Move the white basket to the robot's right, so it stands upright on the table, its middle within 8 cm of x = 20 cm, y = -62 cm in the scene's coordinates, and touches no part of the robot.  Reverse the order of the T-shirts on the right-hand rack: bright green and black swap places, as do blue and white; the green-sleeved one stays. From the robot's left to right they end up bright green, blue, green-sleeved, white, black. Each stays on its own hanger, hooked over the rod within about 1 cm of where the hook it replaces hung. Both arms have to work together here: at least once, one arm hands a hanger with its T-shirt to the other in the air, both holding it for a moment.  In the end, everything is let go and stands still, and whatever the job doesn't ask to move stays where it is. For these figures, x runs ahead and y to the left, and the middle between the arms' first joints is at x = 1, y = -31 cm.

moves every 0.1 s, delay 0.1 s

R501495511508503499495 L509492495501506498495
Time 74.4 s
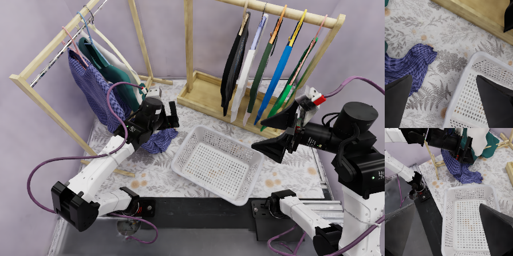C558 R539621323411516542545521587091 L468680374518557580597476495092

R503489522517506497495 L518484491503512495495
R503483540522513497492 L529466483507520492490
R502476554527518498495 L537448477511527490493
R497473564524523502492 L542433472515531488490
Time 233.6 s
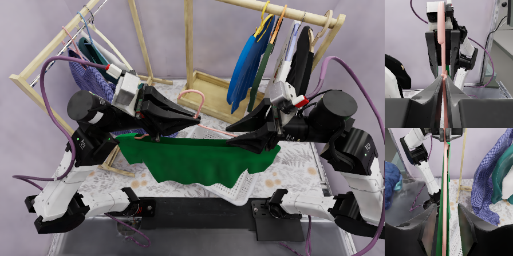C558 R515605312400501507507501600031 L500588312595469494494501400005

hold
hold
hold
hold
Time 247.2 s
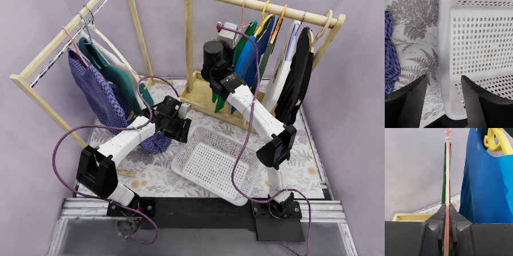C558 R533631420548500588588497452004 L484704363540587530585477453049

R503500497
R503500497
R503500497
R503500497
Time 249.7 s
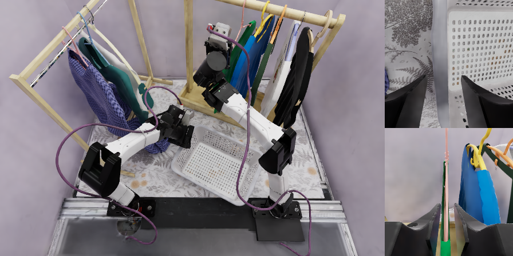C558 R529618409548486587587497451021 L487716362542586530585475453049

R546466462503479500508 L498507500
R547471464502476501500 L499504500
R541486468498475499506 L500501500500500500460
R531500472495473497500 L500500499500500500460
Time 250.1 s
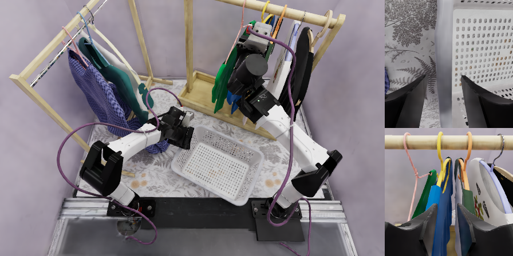C558 R549606393539483591592502461030 L486718362540587530585477454044

R523511474492472495505 L500500499500500500462
R521516474490473495500 L499500500500500500486
R521515471490475496505 L499500500500500500487
R521513469491477497500 L499500500500500500487
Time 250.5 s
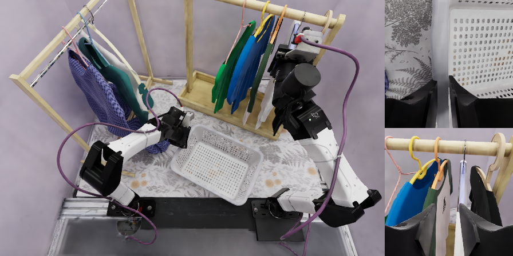C558 R567603379524484596597502476035 L487718362540586530585476454015

R520514469492481497506
R518515471492484498500
R515514474492488498506
R514512476493492498500
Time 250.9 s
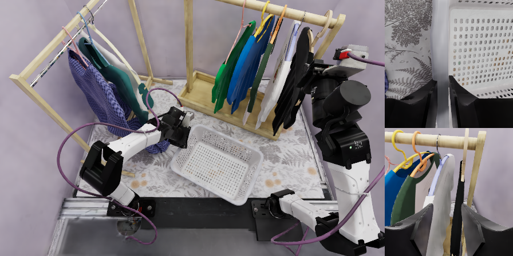C558 R583603365518487598598502482041 L487718362540586530585476454015

R508508483495494498500
R504501488497495499500
R496497497499494499500
R492494503500493499500
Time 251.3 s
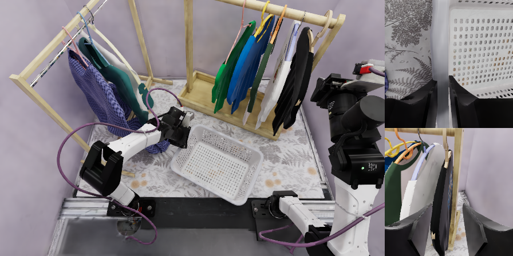C558 R590606355521492597598501479044 L487718362540586530585476454015

R489493508501493499500
R489492509501493499500
R491490509502494499500
R491490508502494499500
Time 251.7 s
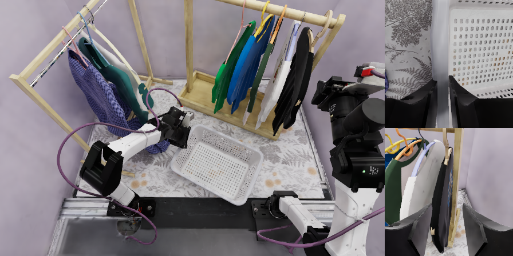C558 R590607354519493598598501481044 L487718362540586530585476454015

R493491508502496499500
R495493506502497499500
R498494504
R499494501
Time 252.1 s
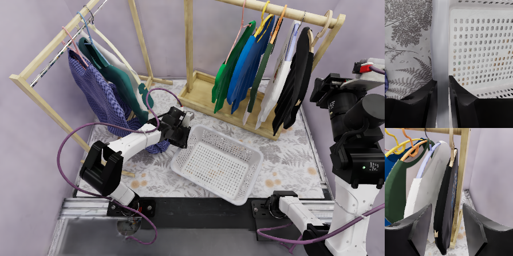C558 R588606356515494599599500485044 L487718362540586530585476454015

R500493499503500499500
R501494498
R501495498
R501497498
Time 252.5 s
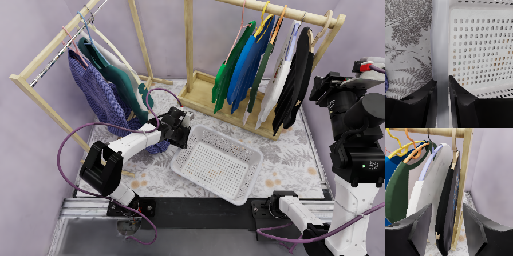C558 R588605357514492599599500486044 L487718362540586530585476454015

R502499498
hold
hold
hold
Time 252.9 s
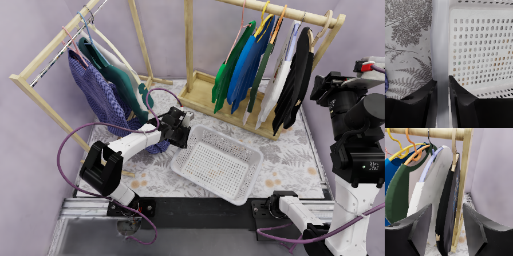C558 R588604357514491599599500486044 L487718362540586530585476454015

hold
R501502500
R501502501
R500503501
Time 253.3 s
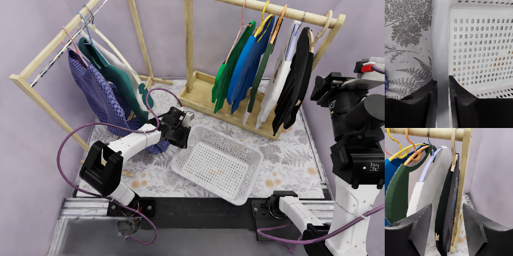C558 R588604356514490598599500486044 L487718362540586530585476454015

R500502501
R500502501
R500502501
R500502501
R500502501 L499500500500496501490
R500502501 L499499501500492501490
R500502501 L500499499500486500490
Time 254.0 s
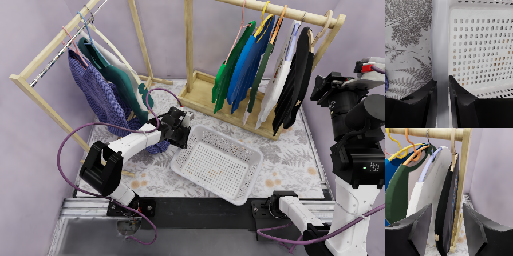C558 R588604356515490598599500485044 L487718362540586530586476454015

R500502501 L500499499500481500490
R500502501 L503499495500476500490
R500502501 L506499494500473500490
R500502501 L513499488500472499490
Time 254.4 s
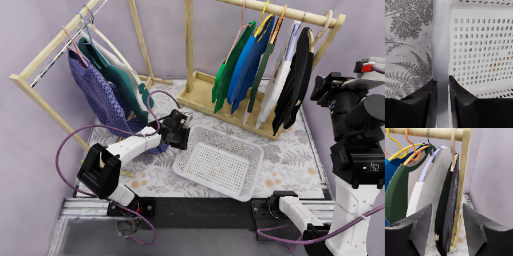C558 R588604356515490598599500485044 L487718359536587534591476465015

R500502501 L519499484500471499490
R500502501 L528499481500475499490
R500502501 L534499481500479498490
R500502501 L530499486500483499490
